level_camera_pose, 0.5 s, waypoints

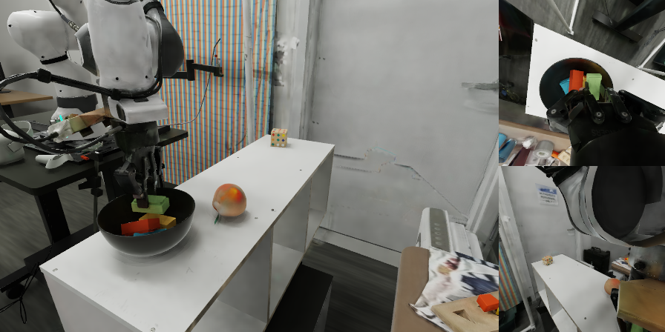R -203 272 481, -1 100 2, 14 -1 99, 31. Camera 339, 0 39 92, 100 -1 0
R449568370499600502514499599031

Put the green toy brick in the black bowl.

R451569369500600500515500599046
